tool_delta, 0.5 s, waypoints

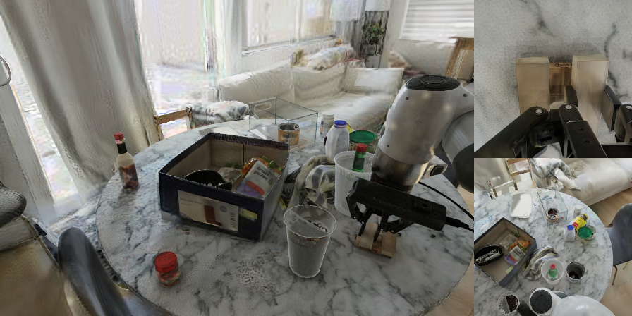R 274 456 506, -7 99 13, -86 -12 49, 26. Camera 491, -2 46 89, 100 3 0

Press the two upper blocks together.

R500501499500500500515
